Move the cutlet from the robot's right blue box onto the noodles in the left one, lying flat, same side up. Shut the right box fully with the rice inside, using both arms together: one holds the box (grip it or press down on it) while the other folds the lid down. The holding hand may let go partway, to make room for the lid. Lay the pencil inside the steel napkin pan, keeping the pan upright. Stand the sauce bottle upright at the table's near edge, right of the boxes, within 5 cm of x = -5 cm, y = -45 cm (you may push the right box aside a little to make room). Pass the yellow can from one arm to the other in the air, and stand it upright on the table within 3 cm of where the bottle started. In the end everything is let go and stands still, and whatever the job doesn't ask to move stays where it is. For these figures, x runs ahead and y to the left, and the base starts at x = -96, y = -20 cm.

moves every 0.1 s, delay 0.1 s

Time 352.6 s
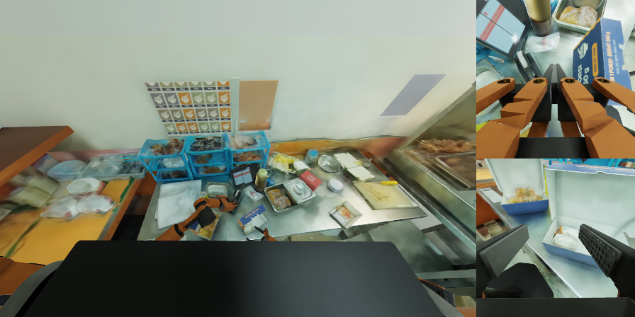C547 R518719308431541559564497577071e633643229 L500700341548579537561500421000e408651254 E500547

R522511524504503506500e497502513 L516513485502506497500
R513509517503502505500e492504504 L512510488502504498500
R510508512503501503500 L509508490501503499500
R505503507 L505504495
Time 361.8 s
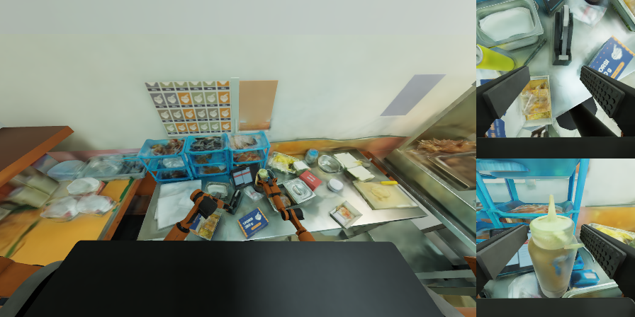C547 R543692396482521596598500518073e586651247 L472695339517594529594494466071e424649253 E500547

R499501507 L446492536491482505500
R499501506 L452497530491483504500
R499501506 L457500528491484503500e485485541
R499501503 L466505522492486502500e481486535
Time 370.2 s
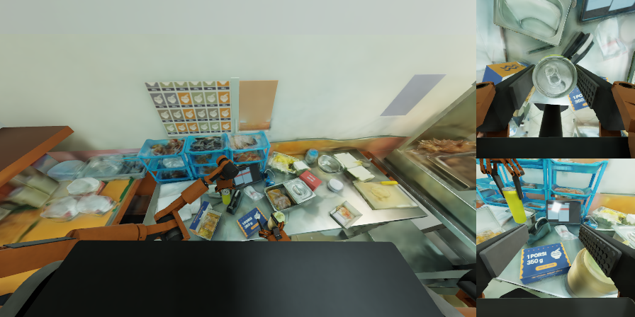C547 R530683319468539586593496536071e593634180 L482689352499600507598500522052e432628293 E500547

R450499538491490497500 L522492499
R453499536491490498500 L519493499500499500490
R465500530492492498500 L516495498
R474501524494494498500 L513496499e500491511
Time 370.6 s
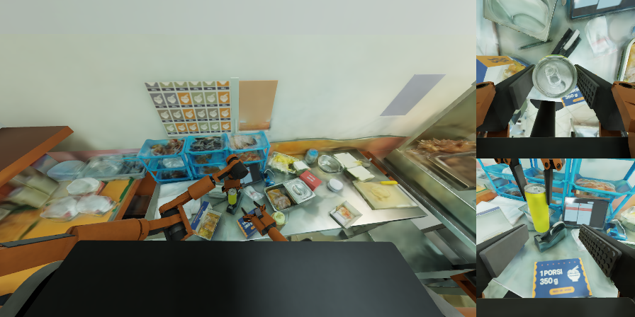C547 R510682334458551575587498550071e584646204 L490686351497600507597501524052e436623297 E500547

R481502517495495499500 L506497500e493492512
R486502512496496499500 L501498502
R493501506498498499500
R498500502
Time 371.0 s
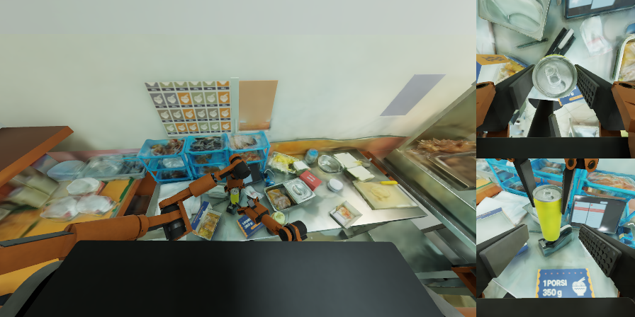C547 R503683341454557568583500555071e580650217 L493685351498600507597500524052e435621300 E500547

hold
hold
R491511506
R482522512
R480522517
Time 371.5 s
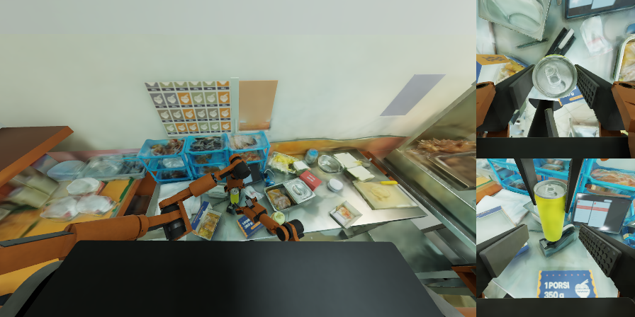C547 R500687342454558567583500556071e578650220 L493685351498600507597500524052e435621300 E500547

R482520520
R487514518
R489511515
R492509512
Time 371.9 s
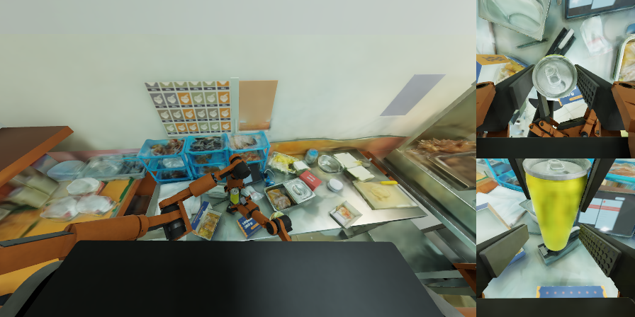C547 R493695349454558567583500556071e574650227 L493685351498600507597500524052e435621300 E500547

R493508509
R496504505
R499501502
hold
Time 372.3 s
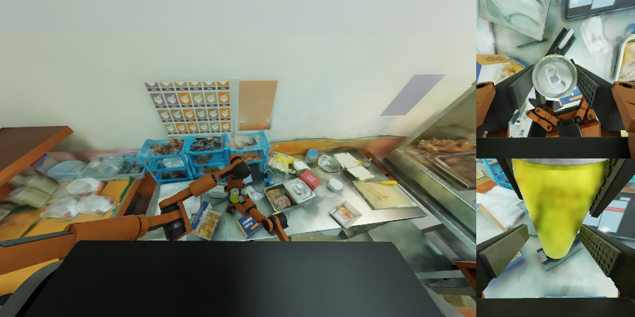C547 R491697352454558567583500556071e572650231 L493685351498600507597500524052e435621300 E500547

hold
hold
R500500500500500501460
R500500500500500501460
R500501500500500500460
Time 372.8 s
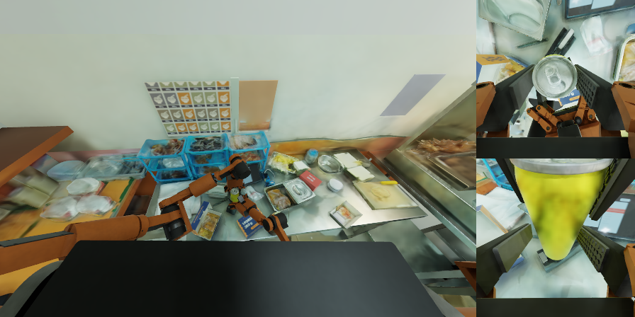C547 R491697352454557568583500556058e572650231 L493685351498600507597501524052e435621300 E500547

R500501500500499500460
R500500500500499500460
R500500500500500500460
hold
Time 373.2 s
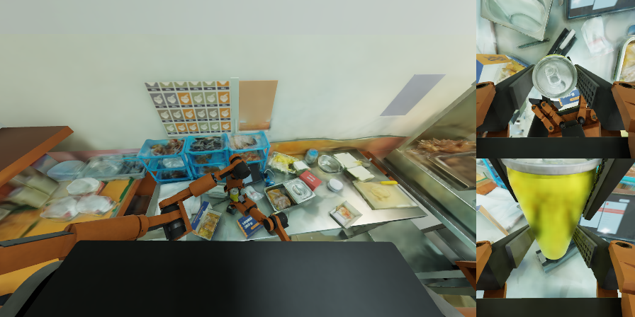C547 R491696353453557568582500557053e573651232 L492685351497600507597501525052e435621300 E500547

hold
hold
hold
L500501500501500500515
L500501500501500500515
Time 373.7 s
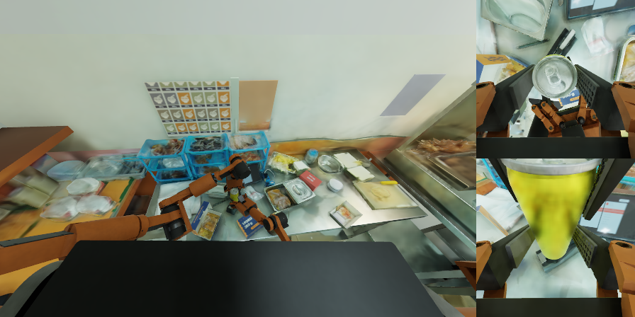C547 R491696353453557568582500557053e573651232 L492685351497600508597501525052e435621300 E500547

L499501500500500500514
L499500500500500500506
L500500500
hold
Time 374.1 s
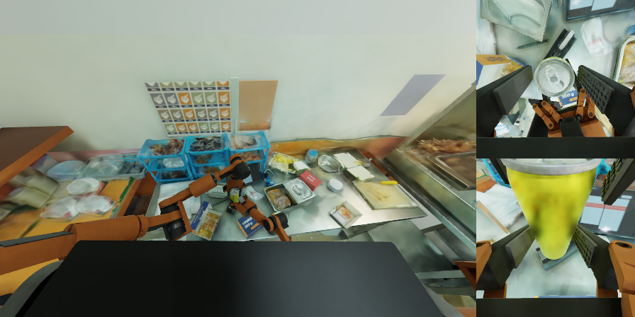C547 R491698352454558567582500557053e573651231 L493685351498600508597500525064e435621300 E500547

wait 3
L500490499
L500480497
L498476498
L496475498e494492511
R511498507 L483484497e482499509
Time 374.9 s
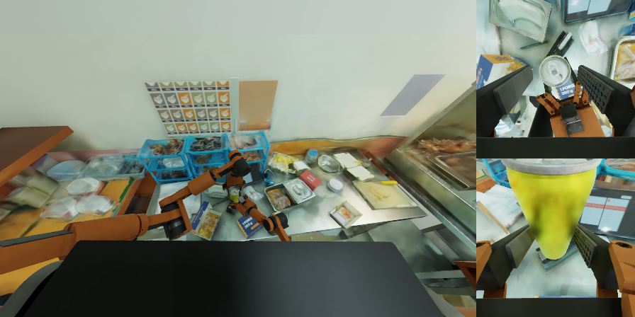C547 R491698352454558567582500557053e574651232 L493677351498600509597500524064e435620301 E500547

R523494515500501500490 L471492497
R537497527500502500490 L466504498499510501500
R545501535500502500490 L465513499499521502500
R547509540500502499490 L467526502499529503500
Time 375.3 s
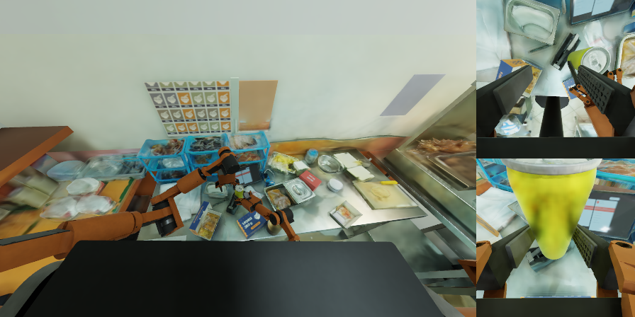C547 R501697359454558567583501556053e581651238 L481674350498600508599501513064e424621303 E500547

R544514541500502500490 L471536504499534503500
R542520541500502500490 L471542505499535503500
R540523542501502500490 L472545505499535503500e476513489
R539526541501503500490 L473547506499534503500e483515485
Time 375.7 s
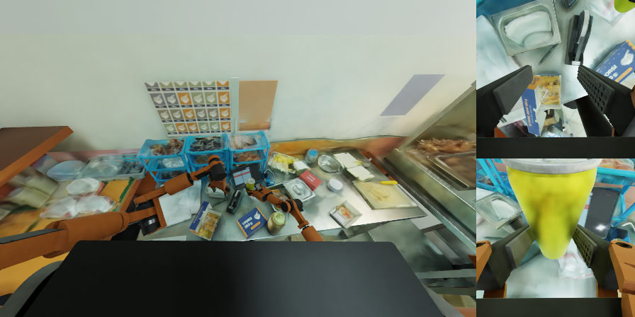C547 R520704377456558569585501553053e594650252 L469689352498600508592505461064e409623304 E500547

R538527541 L476548505499533503500
R533526536500502501490 L479542505499530503500
R530524532 L484535504499525503500e496509490
R523521522500502500490 L489525503499519502500e505513486
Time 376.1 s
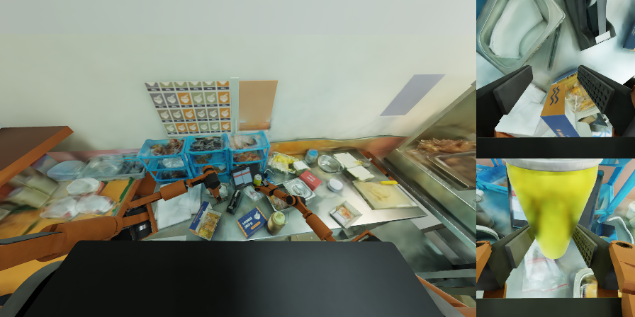C547 R534715392458557570586501551053e604646267 L460708354497600507563508422064e402627300 E500547

R518517516e502493518 L494520499499515501500
R512515509 L496515501500511501500
R509512506499502501490 L496511501500508501500e506507492
R504507502 L498505501500504500500e507508491
